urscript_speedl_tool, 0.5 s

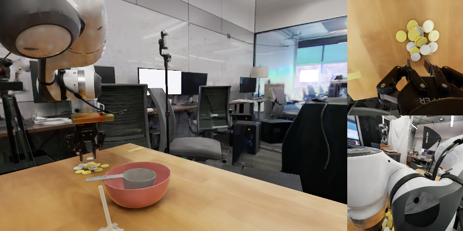R -331 257 757, -1 100 -1, -83 -1 -56, 40. Camera 285, 0 14 99, 100 2 0

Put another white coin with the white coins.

speedl(in_tool([-0.001, -0.001, 0.022, 0.00, 0.00, 0.00]), a=5)
rq_move(136)
